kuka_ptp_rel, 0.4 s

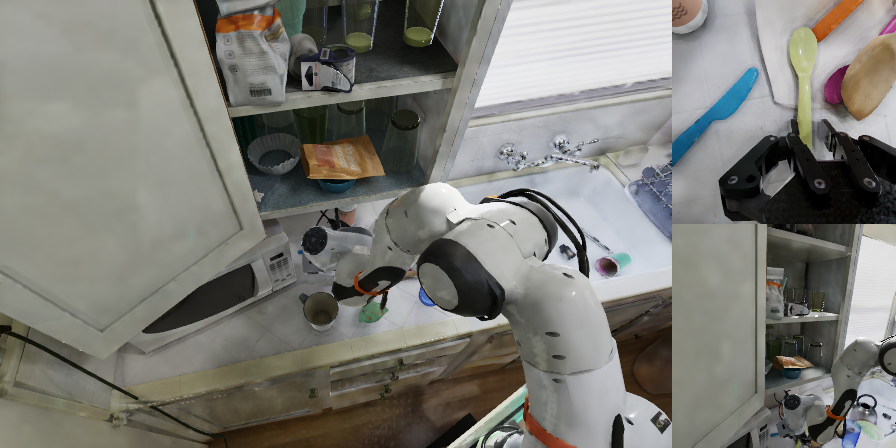R joints -3 45 9 -108 -51 146 -57, 599 11 18, 6 -35 -93, -97 -25 3, 33. Camera 171 317 1046, 49 -30 -82, -52 -86 0

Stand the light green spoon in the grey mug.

PTP_REL {A1 -0.15, A2 0.01, A3 0.10, A4 -0.12, A5 -0.90, A6 0.25, A7 0.83}
GRIP(31.7)
